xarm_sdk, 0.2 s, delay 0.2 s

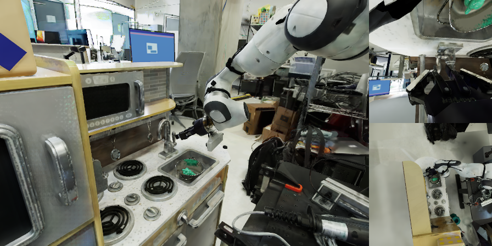R 798 -230 96, 83 14 -55, -17 99 -1, 35. Camera 248 398 484, 60 -72 -36, -75 -66 5
arm.set_servo_cartesian([797.5, -229.6, 96.1, -178.8, 56.8, -169.2])
arm.set_gripper_position(334)

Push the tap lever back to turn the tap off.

arm.set_servo_cartesian([829.1, -226.2, 88.5, -177.8, 55.8, -167.7])
arm.set_gripper_position(0)
